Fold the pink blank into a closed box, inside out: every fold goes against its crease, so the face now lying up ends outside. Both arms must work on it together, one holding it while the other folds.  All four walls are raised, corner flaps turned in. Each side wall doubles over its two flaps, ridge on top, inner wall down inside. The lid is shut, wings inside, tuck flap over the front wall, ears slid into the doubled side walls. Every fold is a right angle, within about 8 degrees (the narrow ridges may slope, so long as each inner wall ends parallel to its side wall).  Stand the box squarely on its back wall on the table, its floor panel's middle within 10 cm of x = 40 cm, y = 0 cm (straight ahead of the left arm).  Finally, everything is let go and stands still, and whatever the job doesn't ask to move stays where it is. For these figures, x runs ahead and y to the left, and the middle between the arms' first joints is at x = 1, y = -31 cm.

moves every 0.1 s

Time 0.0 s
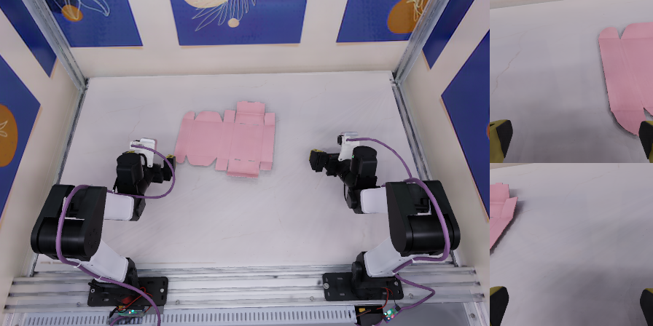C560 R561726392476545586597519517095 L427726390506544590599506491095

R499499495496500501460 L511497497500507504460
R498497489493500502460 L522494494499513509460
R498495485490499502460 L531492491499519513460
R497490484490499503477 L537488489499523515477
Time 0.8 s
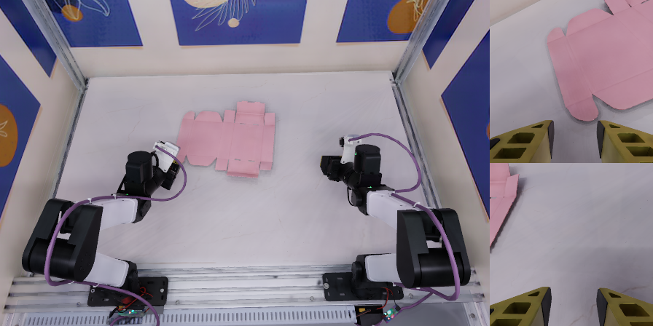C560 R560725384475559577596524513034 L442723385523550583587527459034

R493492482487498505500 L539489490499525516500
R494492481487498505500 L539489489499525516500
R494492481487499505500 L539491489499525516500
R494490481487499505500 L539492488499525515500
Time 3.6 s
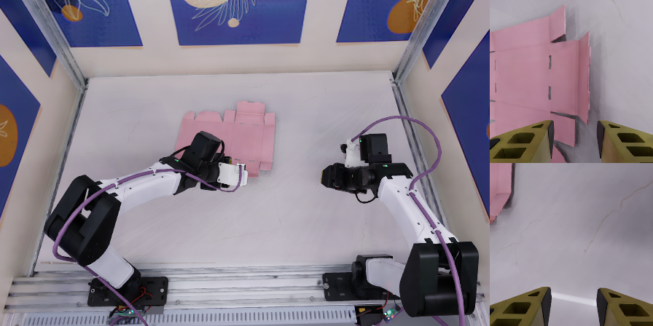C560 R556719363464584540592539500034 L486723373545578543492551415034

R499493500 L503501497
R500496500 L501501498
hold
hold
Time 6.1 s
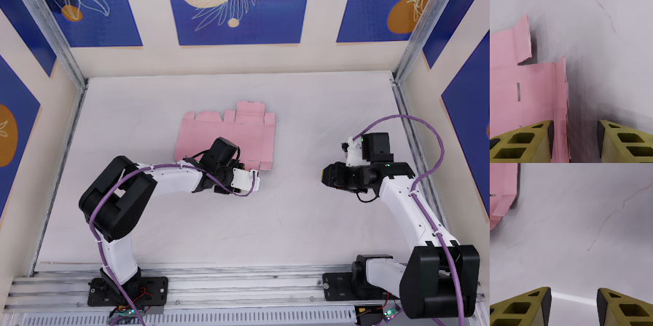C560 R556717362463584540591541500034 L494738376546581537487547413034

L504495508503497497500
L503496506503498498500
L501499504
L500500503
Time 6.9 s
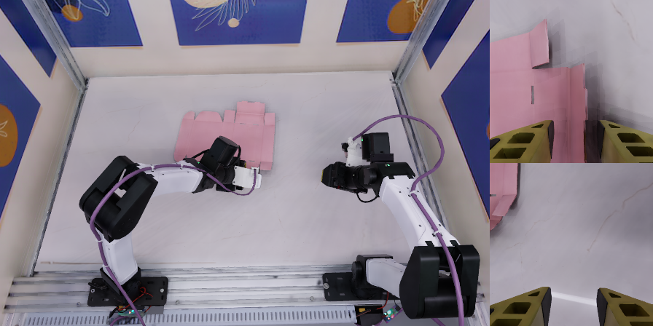C560 R556717362463584540591541500034 L496736378547578540490551414034

L498501499
L499501498
L499501499
L499501499
L499501499
L499501499
L499501499
L499501499
L499501499
L499501499
L499501499
L499501499
L499501499
L499501499499500500466
L499501499499500500466
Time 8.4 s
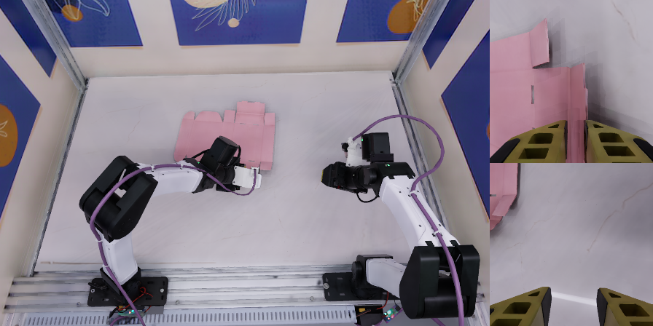C560 R556717362463584540591541500034 L496736378547578541490551415007

L499501499499500500485
L498502497
L498502497
L498502497
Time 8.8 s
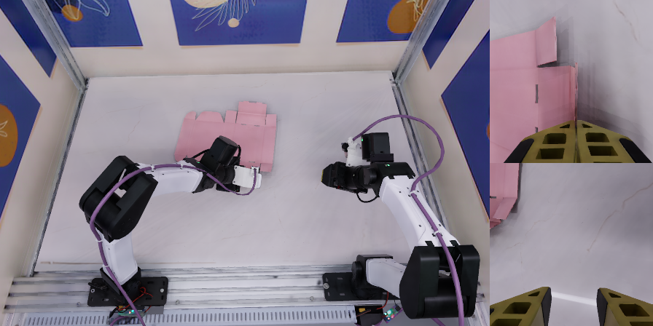C560 R556717362463584540591541500034 L496736378547578541490551415001

L499502498
L499502498
L500501498
hold
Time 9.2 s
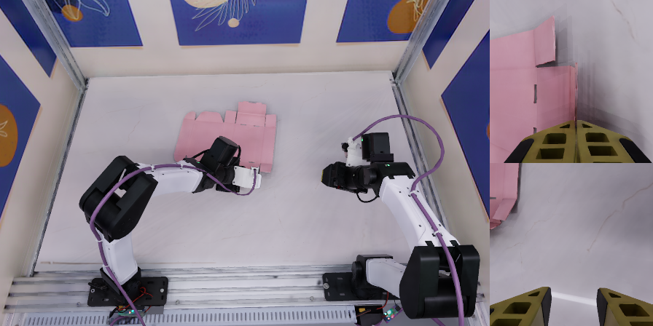C560 R556717362463584540591541500034 L495737378547579540489550414001

hold
L505500497498492500499
L509499495497485500499
L513498494496478501499
L515497495496474501499
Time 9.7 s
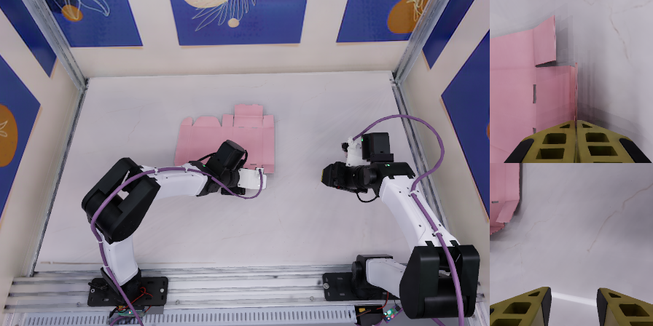C560 R556717363463584540591541500034 L499736375543580542499547412001

L513496500496471501499
L510496505496469501499
L508494508497468500499
L507494507497468500499
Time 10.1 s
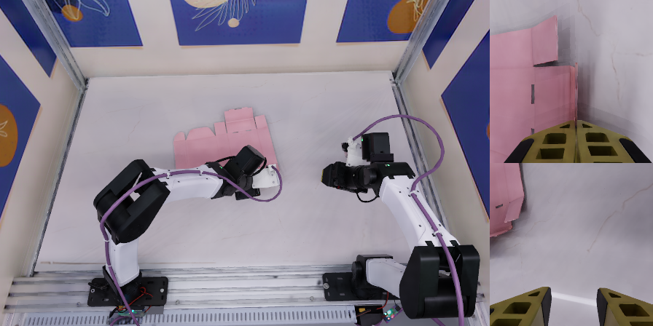C560 R556717363463584540591541500034 L505736373533583545520541411001

L506494507498468500499
L506494507498467500499
L506495507498467500499
L505495507498468499499
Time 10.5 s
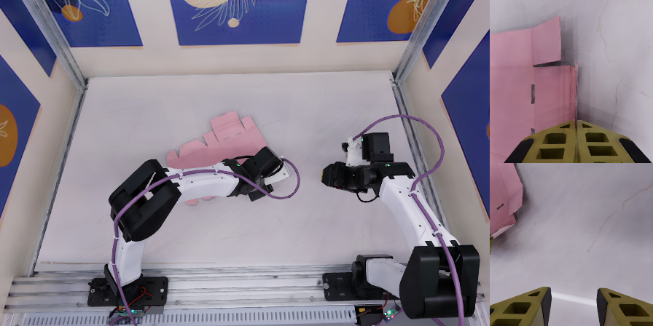C560 R556717363463584540591541500034 L509735373523585548541536416001

L503495506498468499499
L502495506498468499499
L502496505498469499499
L501497504499469499499
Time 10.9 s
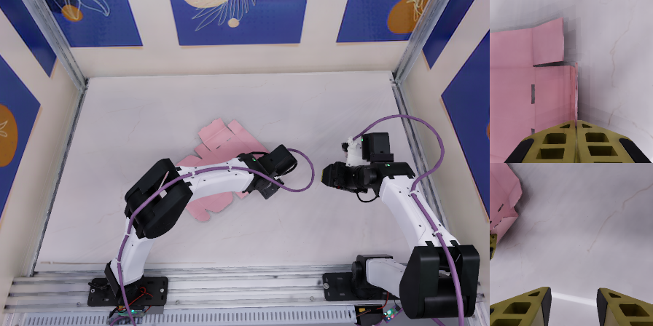C560 R556717363463584540591541500034 L513734374512587548566529431001

L500498503499469499499
L499498503499470499499
L498498503499470498499
L497498503500470498499
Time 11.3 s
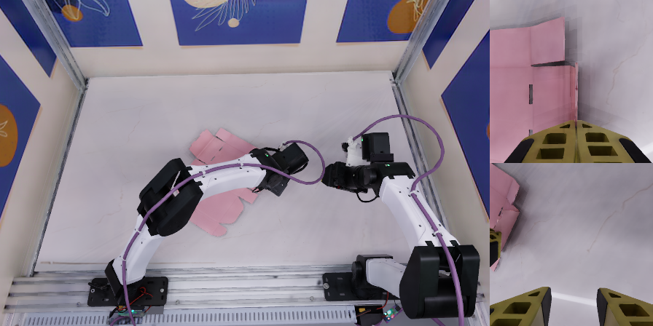C560 R556717363463584540591541500034 L515734374504589546584522450001

L497498503500470498499
L498499503500471498499
L497499502501471497499
L495499502501471498499
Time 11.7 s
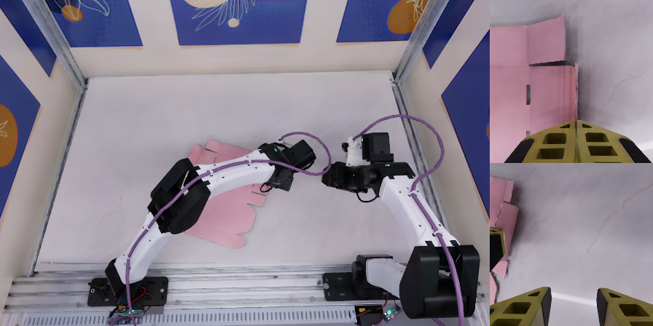C560 R556717363463584540591541500034 L517734375498591542595515474001

L494499502501471497499
L495498502502471497499
L493499501502479500499
L493499501503487502499
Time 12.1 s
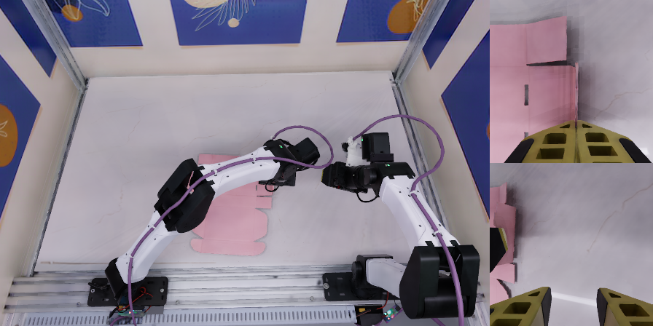C560 R556717363463584540591541500034 L518734375494592540600508496001

L493499501503493504499
L494499502503496504499
L495499503504497504499
L496499503504498504499
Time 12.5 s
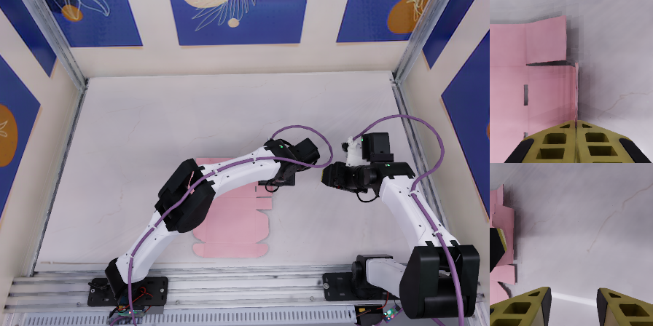C560 R556717363463584540591541500034 L517734374492592539600509501001

L497499503504499504499
L498499503503500503499
L498499503
L498499503
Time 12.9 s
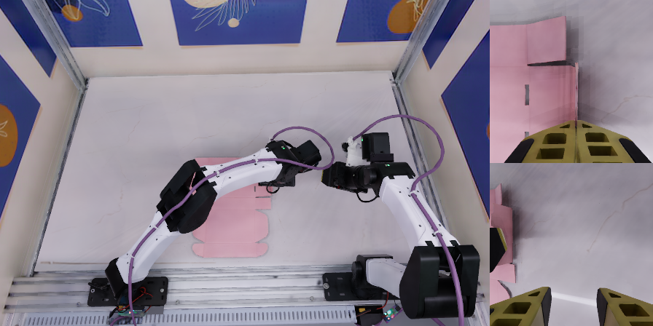C560 R556717363463584540591541500034 L516734375489590542599511501001

L499499502
hold
hold
hold
L500500501500500500529
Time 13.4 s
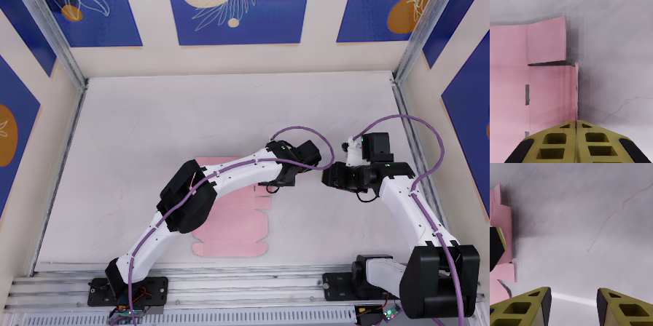C560 R556717363463584540591541500034 L516734375489590542599512502005

L500500500500500500529
L500500500500500500520
hold
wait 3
L501486494499500500505
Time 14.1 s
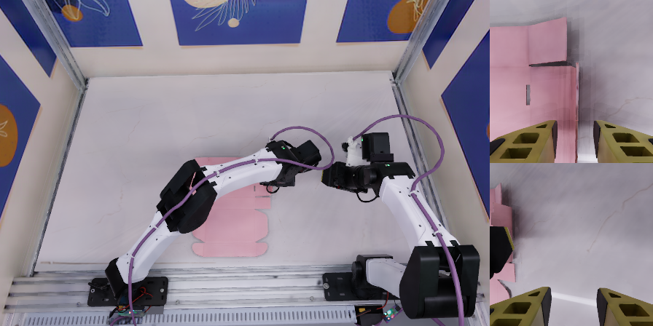C560 R556717363463584540591541500034 L516734375488590542599512502030

L502473487499500500505
L502462483
L489464480500500496500
L473466480500500493500
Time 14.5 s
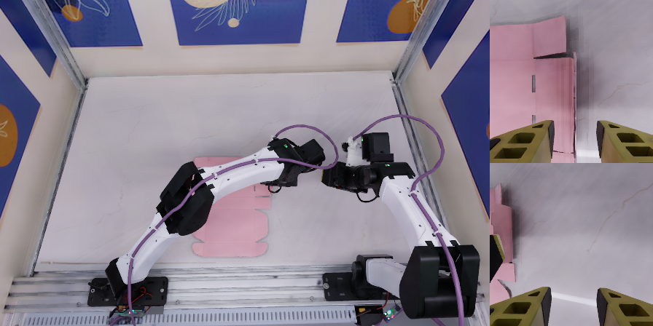C560 R556717363463584540591541500034 L517729372488590542599513500033

L465466484500499491500
L470467494502499484500
L473475503503499479500
L469486504502500480500
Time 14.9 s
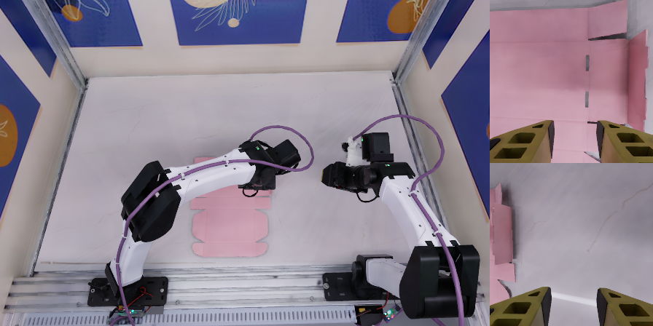C560 R556717363463584540591541500034 L499723366490591540600509503033

R490501501 L470490504502501479500
R481501501500500499500 L475488505503503478500
R474500502 L477487505504503477500
R470501502500500498500 L477485506504504477500
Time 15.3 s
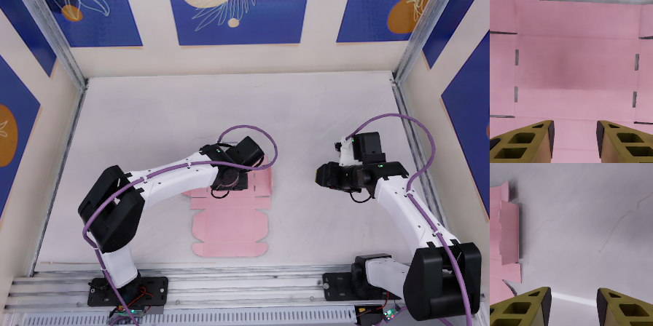C560 R550717363463584540592540501034 L484723366500592539600498505033

R473501504500502498500 L477486505505504477500
R474501506500503498500 L477487504505504478500
R474499507501504498500 L477488504505505478500
R473499508501504498500 L476488505505506478500
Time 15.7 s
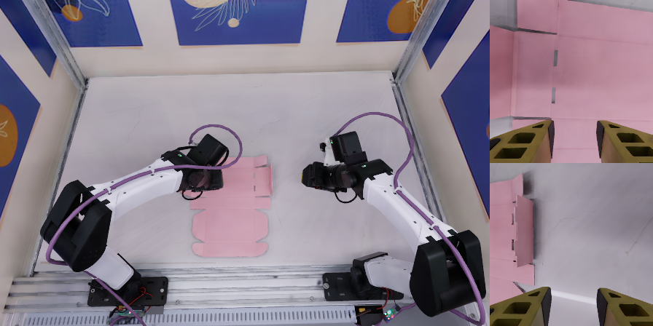C560 R541718363464585538592538502034 L470724366511592539599485508033

R473499507501503498500 L477488505505506479500
R473499508501503498500 L477489504506507479500
R474499507501503498500 L478490503507507479500
R475499507501503498500 L480491503507508480500
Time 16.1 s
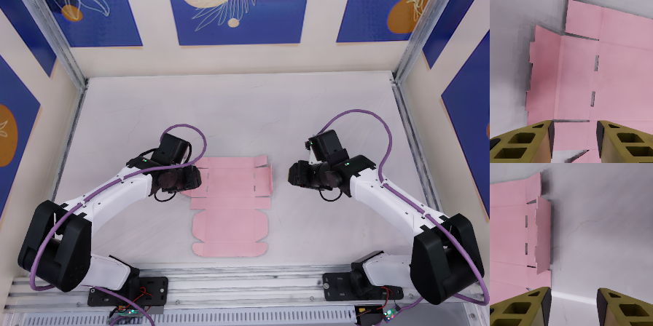C560 R534718364466586538593536502034 L457724366520590538596474511033

R482499505502503499500 L492489504507508483500
R485499505502503499500 L498487505508509484500
R487499504501503499500 L499487504509509485500
R485500503 L496488503509507486500
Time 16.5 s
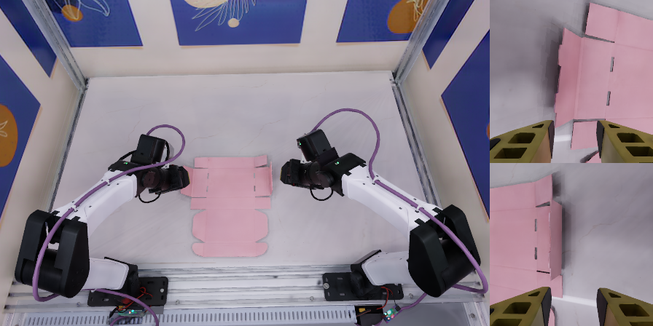C560 R528718365467586539594535500034 L449726366529588538593464510033

R486500503 L497487504509507488500
R489500502 L501487504509507488500
R491500502 L503487504509507489500
R491500502501501498500 L503488503509506490500
